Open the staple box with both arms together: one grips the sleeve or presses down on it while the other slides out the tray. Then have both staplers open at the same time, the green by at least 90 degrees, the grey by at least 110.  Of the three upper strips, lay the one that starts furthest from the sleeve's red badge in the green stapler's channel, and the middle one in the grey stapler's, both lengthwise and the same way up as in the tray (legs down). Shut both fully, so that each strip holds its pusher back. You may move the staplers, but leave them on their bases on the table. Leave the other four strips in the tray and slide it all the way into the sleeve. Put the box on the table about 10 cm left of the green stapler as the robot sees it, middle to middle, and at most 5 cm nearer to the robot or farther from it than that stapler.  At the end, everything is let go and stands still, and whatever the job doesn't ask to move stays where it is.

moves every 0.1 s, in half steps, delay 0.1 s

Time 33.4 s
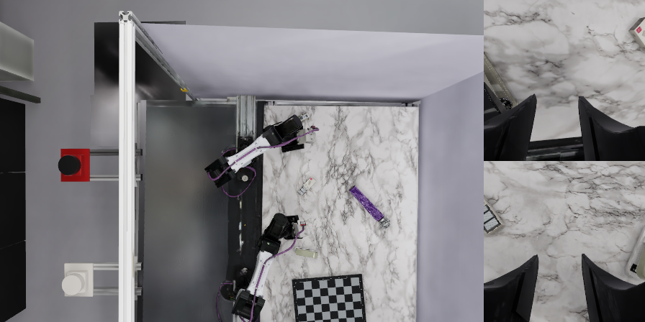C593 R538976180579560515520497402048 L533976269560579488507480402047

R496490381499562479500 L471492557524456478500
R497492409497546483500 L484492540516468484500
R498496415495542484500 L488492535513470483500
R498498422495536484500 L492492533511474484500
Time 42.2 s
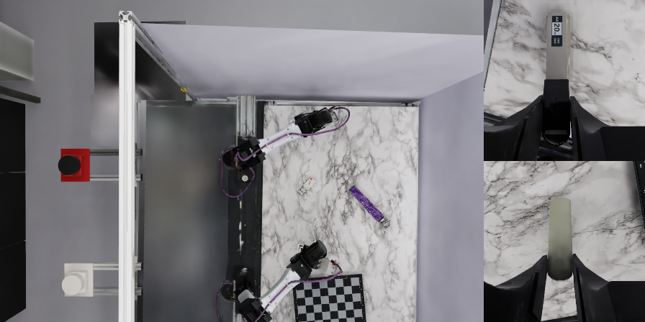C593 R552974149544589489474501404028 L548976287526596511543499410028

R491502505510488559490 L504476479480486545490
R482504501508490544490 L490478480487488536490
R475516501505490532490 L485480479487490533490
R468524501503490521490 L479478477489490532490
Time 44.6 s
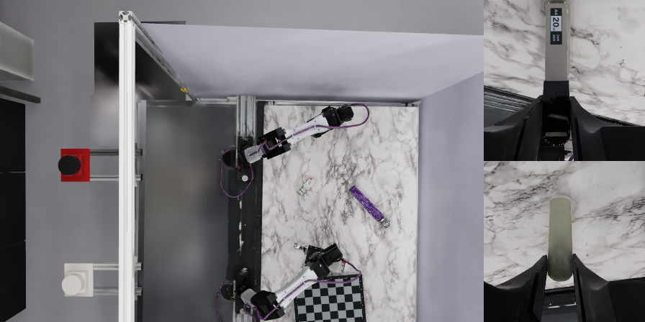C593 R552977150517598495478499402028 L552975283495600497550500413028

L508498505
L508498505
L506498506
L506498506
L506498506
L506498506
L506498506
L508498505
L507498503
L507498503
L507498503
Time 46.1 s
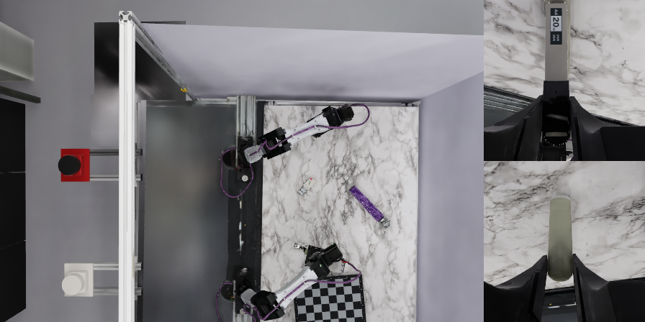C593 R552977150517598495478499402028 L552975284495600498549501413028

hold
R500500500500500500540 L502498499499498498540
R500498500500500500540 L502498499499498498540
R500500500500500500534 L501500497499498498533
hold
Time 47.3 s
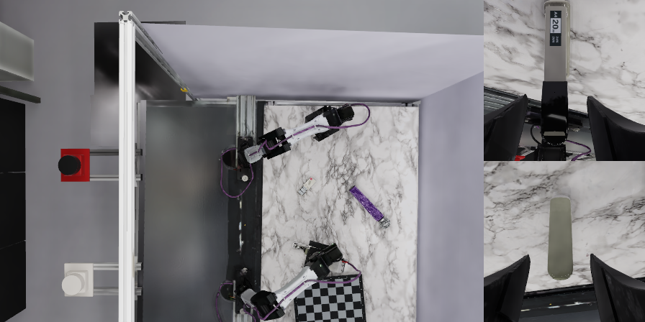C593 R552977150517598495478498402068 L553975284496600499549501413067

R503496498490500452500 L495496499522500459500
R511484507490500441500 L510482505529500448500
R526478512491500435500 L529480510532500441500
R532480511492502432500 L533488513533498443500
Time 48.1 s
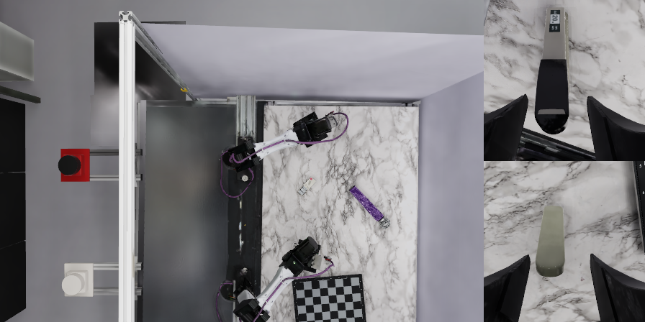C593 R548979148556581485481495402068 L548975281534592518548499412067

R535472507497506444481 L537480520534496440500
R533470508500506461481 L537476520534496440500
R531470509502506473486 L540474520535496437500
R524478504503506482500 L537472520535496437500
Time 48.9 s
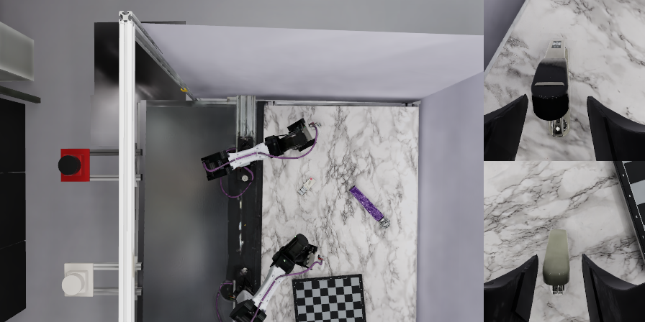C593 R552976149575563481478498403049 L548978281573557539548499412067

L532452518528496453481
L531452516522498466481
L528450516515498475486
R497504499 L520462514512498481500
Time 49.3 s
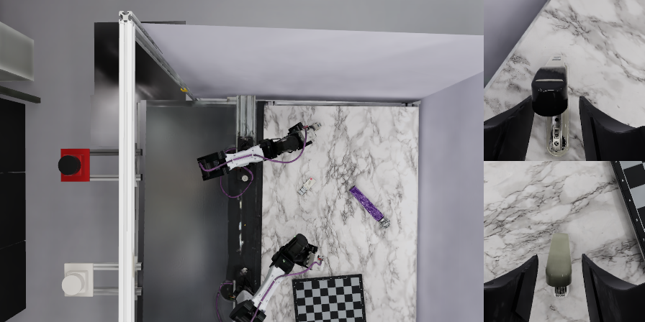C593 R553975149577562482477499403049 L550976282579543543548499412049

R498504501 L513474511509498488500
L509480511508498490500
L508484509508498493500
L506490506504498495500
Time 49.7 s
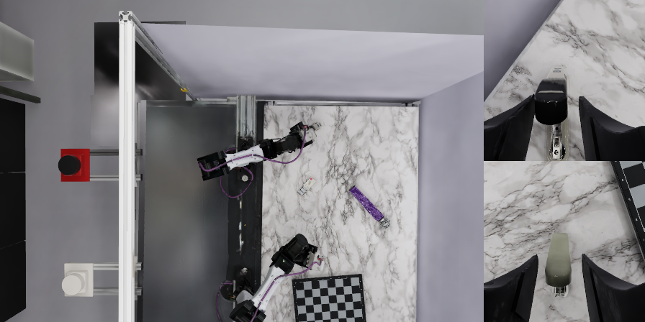C593 R553975149577562481477499403049 L552973283581537545548499413048

L502496503
hold
L499506498
L499506498
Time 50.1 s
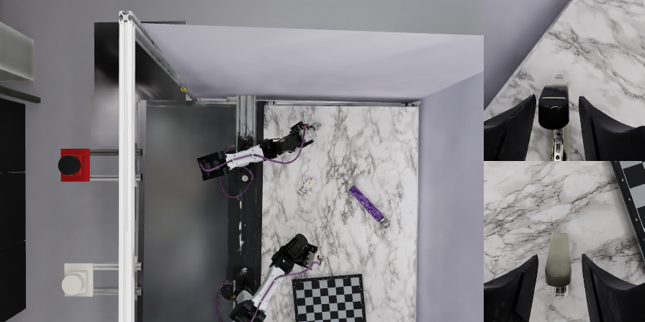C593 R553975149577562481477499403049 L552971284582534546549499413048

L499506498
hold
hold
hold
R498502501499500503468 L499502498501500502467
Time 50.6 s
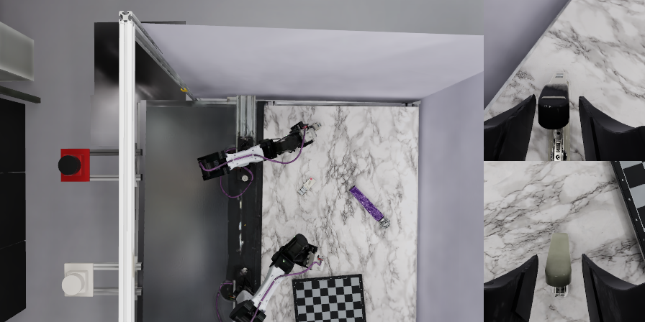C593 R553975149577562481477499403049 L552972284582535546549499413048

R498502501499500503468 L499502498501500502467
R498502501499500503476 L499502498501500502477
R498502501499500503490 L499502498498502501489
R500502500499500503489 L499502498498502501488
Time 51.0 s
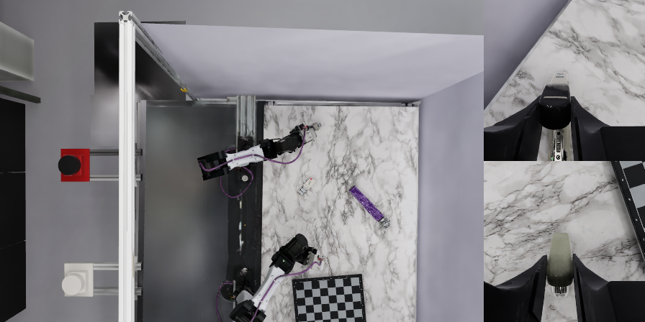C593 R553975149577562481478499403028 L552972284582535546549500413028

R498502501499500503489 L499502498498502501488
hold
hold
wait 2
R510486501505500516490 L517486497494500513490
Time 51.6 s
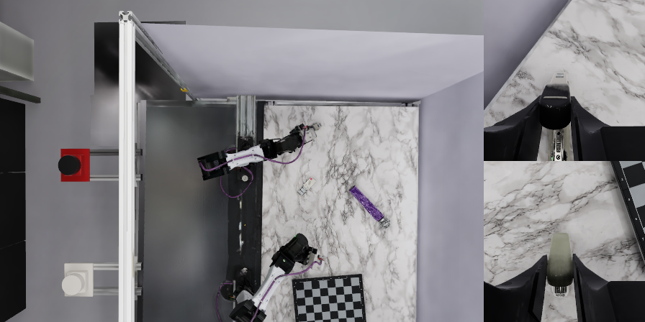C593 R553975149576562481477498403028 L552972284582535546549500413028

R518470503508500533490 L532470495487500524490
R528470504512500544490 L546470496479498536490
R535476496513502548490 L554470496477496535490
R523498488510498555490 L550482494476494533490
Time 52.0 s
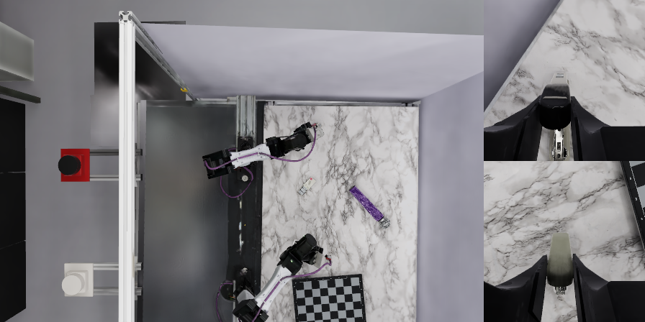C593 R558970152565574485476501403028 L558970284574551543549502413028

R514510489507494559490 L547486493475494532490
R512512493510492559490 L547492493476494533490
R510508494511492557490 L546496491476492533490
R509504495511492554490 L543500490476492533490
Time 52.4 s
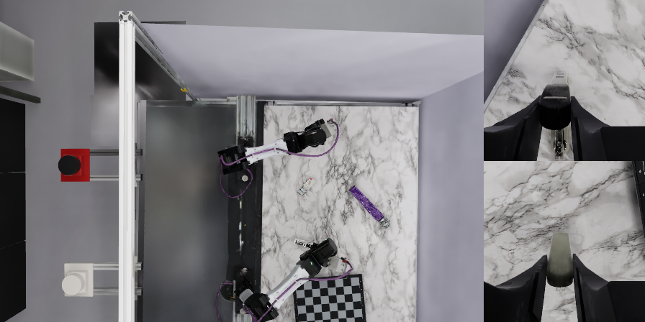C593 R562972152545588488475499403028 L564969284564566539550502413028

R508506493512492551490 L539504488474492534490
R505506492511492549490 L534508487474494534490
R502506492511494549490 L533512485473494537490
R499506491509494546490 L527516484473494537490
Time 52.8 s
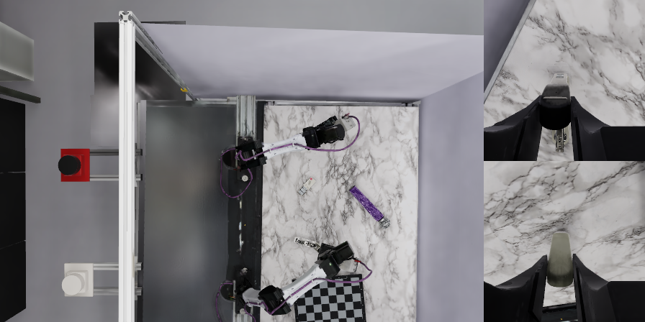C593 R567973152523597493476499403028 L573969285552579533551502414028

R498506492510494543490 L523520484473492537490
R488512488508494533490 L516524484473492537490
R483520487504494523490 L511526484473492537490
R479514485504494514490 L509530483472492538490
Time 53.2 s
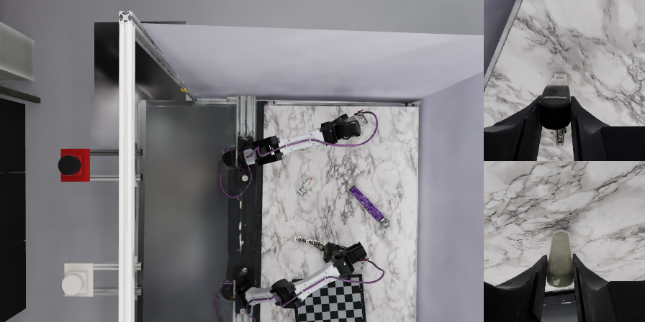C593 R569976153507600497476499403028 L580969284539588526551502414028

R486506488502496508490 L507532480473492540490
R489504486501496506490 L503536477473492540490
R495502487 L497538476473490540490
R495500487 L496538477473490537490
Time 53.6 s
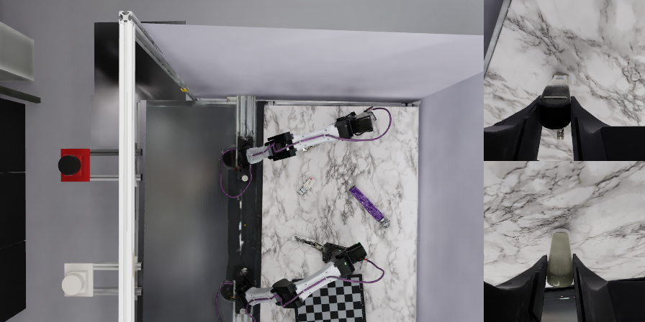C593 R568977153504600498477499403028 L586971285525595518552502415028

R495500487 L495540473472490535490
R495500487 L492540472474492534490
R497498490 L489540469474492534490
R499494494 L483536471478492529490
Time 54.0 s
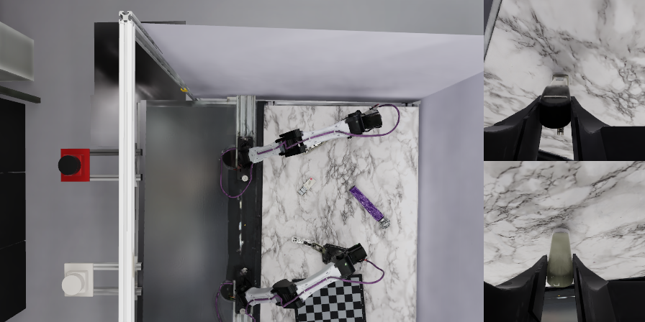C593 R567978152502600498478498402028 L590973285515598511553501415028

R500492500 L475538473482492525490
R498492501 L469538476486492520490
R498492501 L472542480490492518490
R498494501 L475544482491492517490
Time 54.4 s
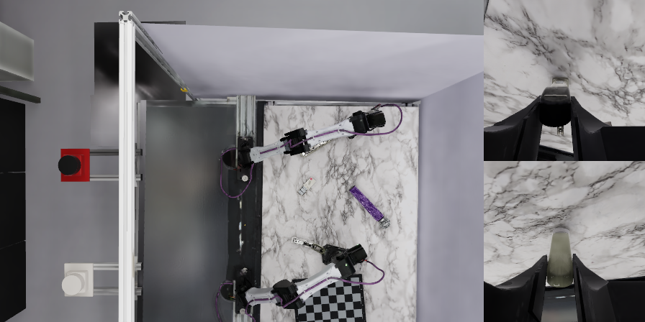C593 R567978151501600498478498402028 L589976283511599507553500415028

R501492502 L477536486492494514490
R501492502 L484526489495494510490
R501490502 L488522491496494509490
R501490502 L490518492496494509490
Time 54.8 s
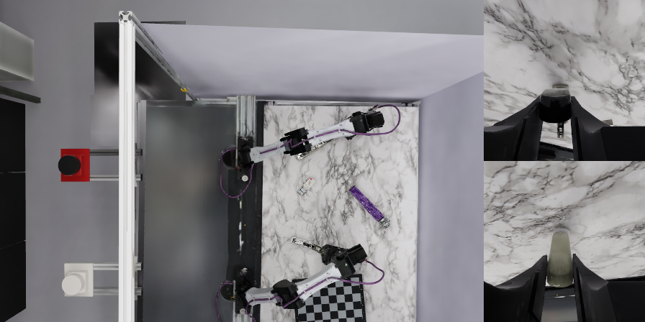C593 R567978151501600498478498402028 L588979282508600505554500416028

R501492502 L493516492497494507490
L493514492497494507490
L493514492497494507490
L493514492497496507490
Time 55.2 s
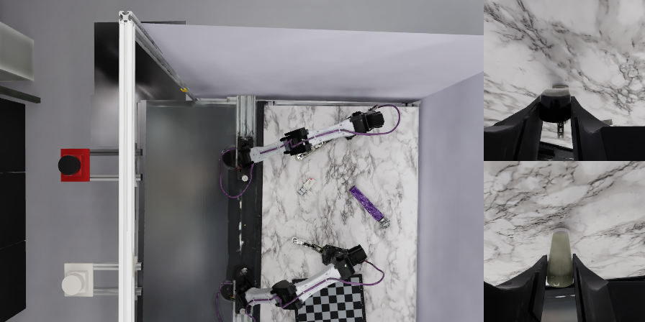C593 R567977151502600498478499402028 L587979282507600505554500416028

L492512495497496507490
L495508496
L496504498
hold
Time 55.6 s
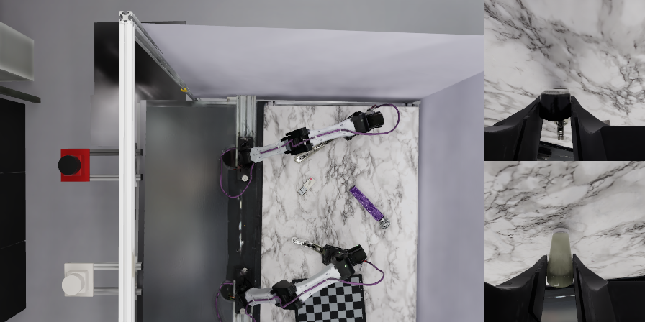C593 R567977151502600498478499402028 L587981282505600504557500418028

L501494502
L503490501
L503490501
L504492502
L504492502
L504492502
L503492501
L503492501
L504492502
L503492501
L501492502
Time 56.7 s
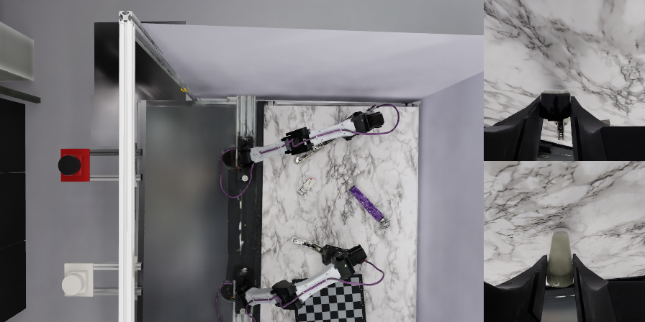C593 R567977151502600498478499402028 L587981281504600503557500418028

L500496500
L498496501
R500502500500500500540 L497492499504502495490
R501502502500500500540 L495488499507502491490
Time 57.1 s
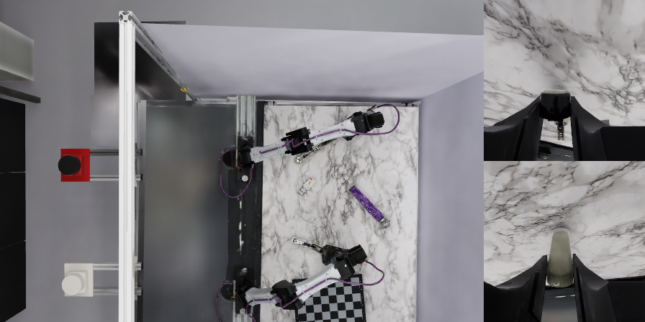C593 R567977151502600498478499402031 L587981281504600503557500418028

R500502500500500500534 L492486495509502488490
L496476498510502482490
R475488505 L501474502512500481490
R449476512 L506474506514500480490
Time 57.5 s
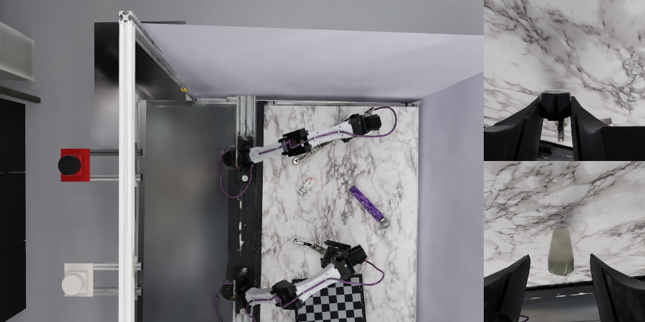C593 R567977152502600499478499402067 L584981279505600504555500417028

R425462515 L508474509514498480490
R414454524 L508478509511498484490
R411452527503500493500 L509480511508498486490
R409464524 L510482513507498489490
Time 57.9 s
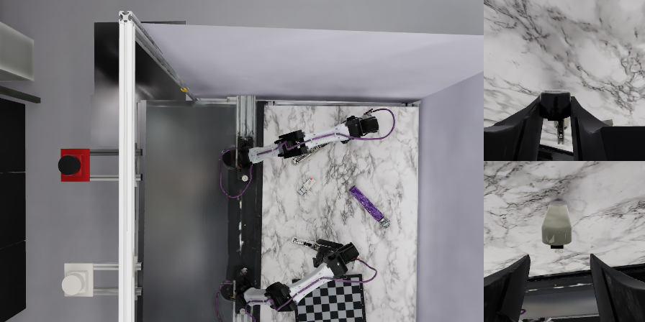C593 R556973153500600498479498402067 L584980279510599507555500416028

R438482516 L509486511508496490490
R461480489499502482500 L507484512507496491540
R477472462498498469500 L507484512507496491540
R477468434495494456500 L505486509507498491533
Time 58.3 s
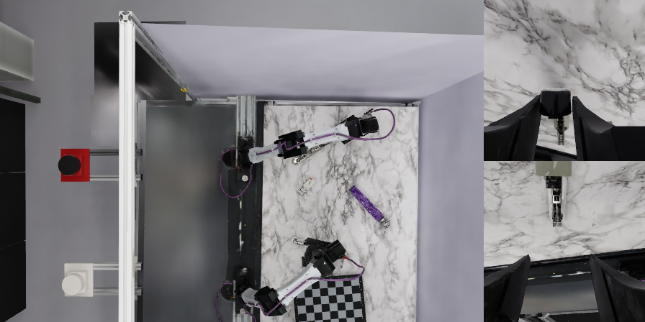C593 R545969154502600498480498402067 L584979279511599508555500416049

R484456426497490444500 L504492507504498495500
R493464430497488444500 L477490488
R500476437494488448500 L455486471
R508488446491488454500 L435478457
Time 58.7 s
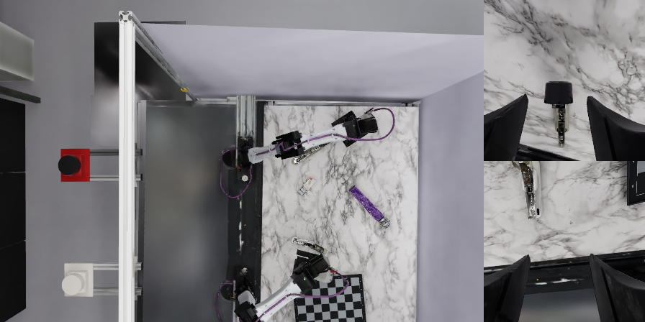C593 R537962143522598498482503402067 L583977279514598510555501417067

R509496448490490460500 L432466450
R509494448490488460500 L436468447
R508490446491490458500 L431480448
R514490461491492466500 L452494463
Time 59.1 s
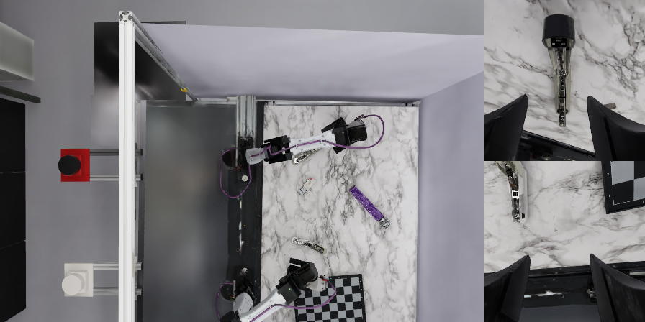C593 R534960135538593498487503401067 L572971272515598511555500416067

R511486452491490461500 L468494458500514504500
R505486439489490455500 L481492449501530509500
R494488420488488449500 L472502430503546512500
R493474411489490443500 L463506419502556515500
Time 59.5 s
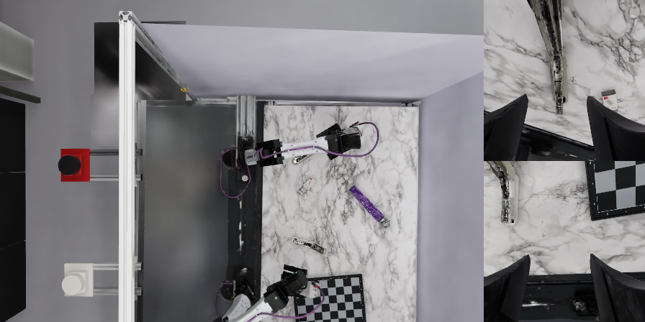C593 R529959125554584500494504400067 L568968263518598510547500412067

R499468412488490442500 L453514418504560519500
R500474414485490444500 L454516423504560519500
R507488442484490461500 L453524426505560520500
R518492471486492476500 L454528427505562520500
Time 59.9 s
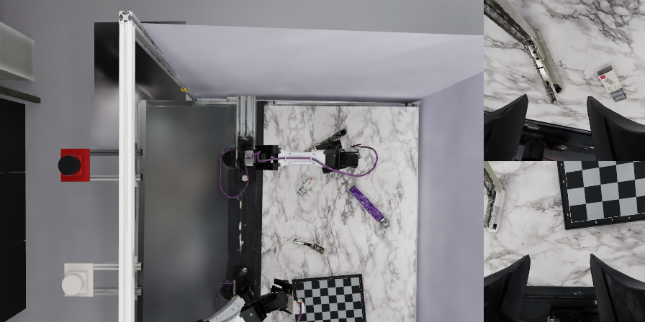C593 R525955113573568501497504400067 L564969251517598507524503403067

R527494498491492489500 L455530429507562519463
R529504506492494495500 L457530428506562517463
R526502505497496495500 L460532429508562516473
R524500504496498493500 L462532429507560515500
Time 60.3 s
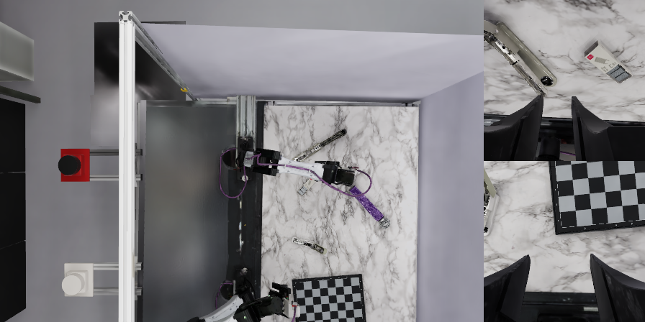C593 R525954111577564501500500400067 L557973237512599505490507401030

R521498504 L466538432505560513500
R516496504 L469542432505560513500
R510494501 L471552436507560515500
R506496499 L476556440507558515500
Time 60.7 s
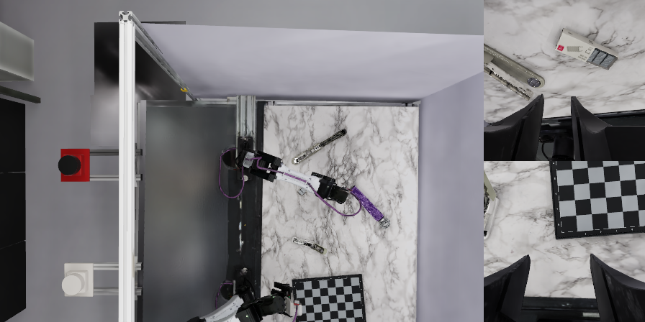C593 R527955111578563501501500400067 L553975227511599504466508406030

L481554457507544515500
L484562473508540516500
L487560482508536516500
L488560484507534515500
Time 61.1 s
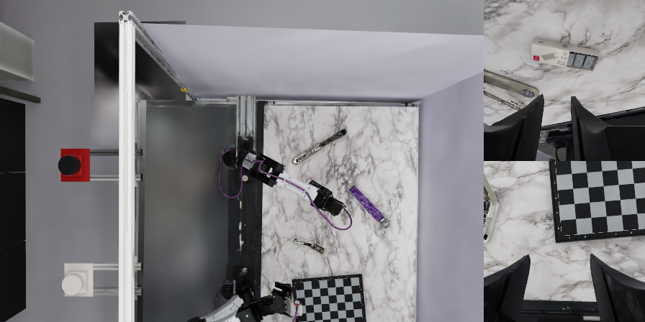C593 R528954111579562500501499400067 L551980219510599504447509416030

L487558482507532515500
L488550488505524513500
L489544493505518513500
L488542496504512511500
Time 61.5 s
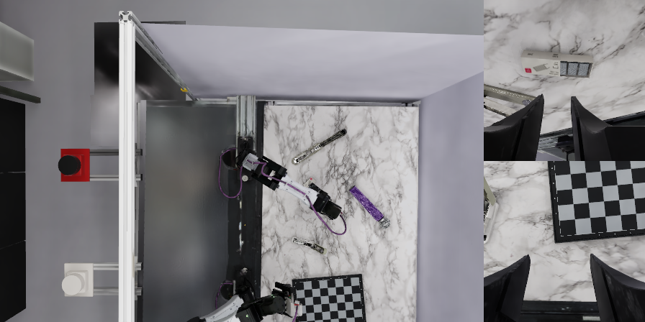C593 R528954111579562500500499400067 L550984217509600504437509423030

L484544496505510513500
L482542497505508513500
L484540496505506513500
L485536498504506511500
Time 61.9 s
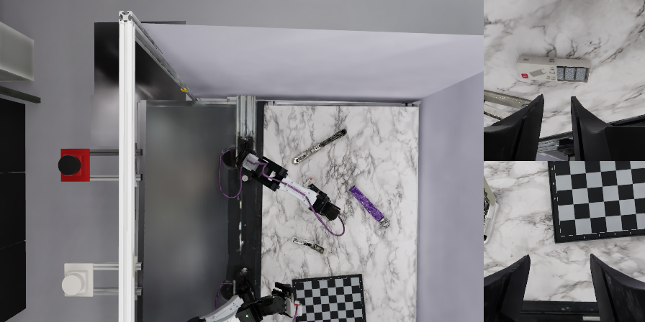C593 R528954111579561500500499400067 L550986216509600504435509424030

L485536498504504511500
L483536499505504513500
L483534499505504513500
L484532500505504513500
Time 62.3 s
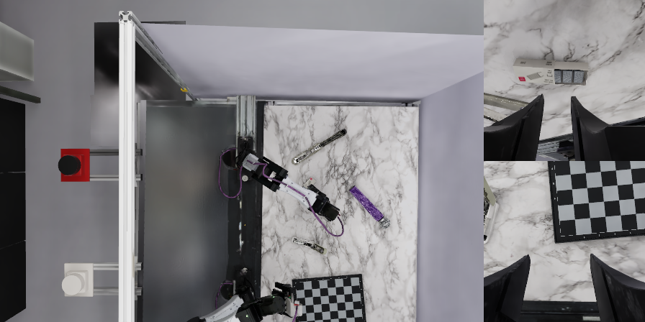C593 R528954111579561500500499400067 L549987215509600504435509425030

L484530500505504513500
L485530502505504513500
L485530502505504513500
L485526502504502511500
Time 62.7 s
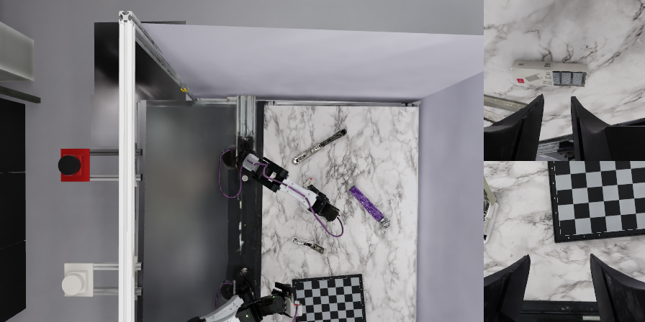C593 R528954111579562500500499400067 L549989215508600504434509425030

L489514502502502508500
L493502500
L497498499
hold
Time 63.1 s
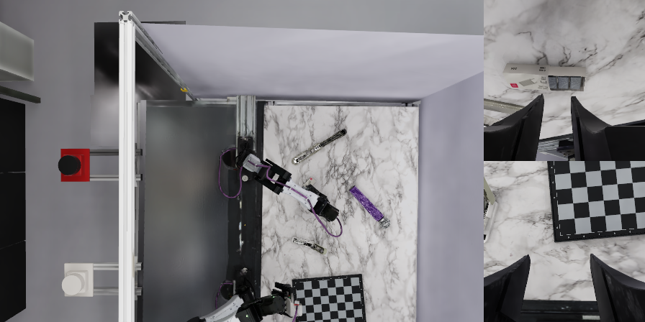C593 R528954111579562500500499400067 L548992216505600507433508426030

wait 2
L496506498
L495512496
L495512496
L494516494
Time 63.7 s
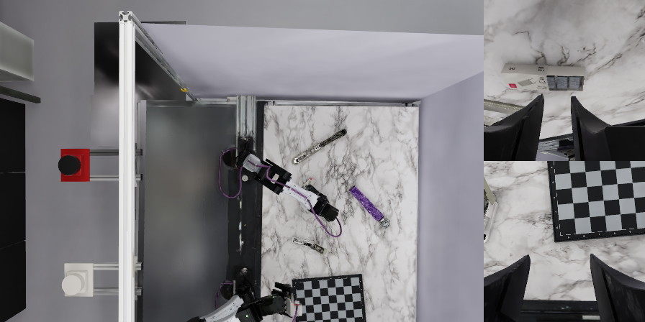C593 R528954111579562500500499400067 L547992216504600507433508426030

L498518492
L498520492
L498518492
L500514493
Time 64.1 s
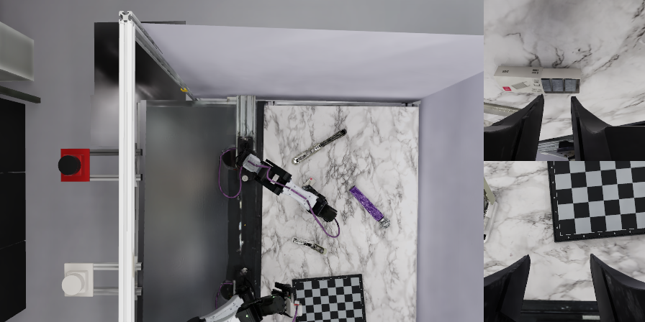C593 R528954111579562500500499400067 L546994215503600507432507427030

L500510493
L500510493
L499510494
L498510492
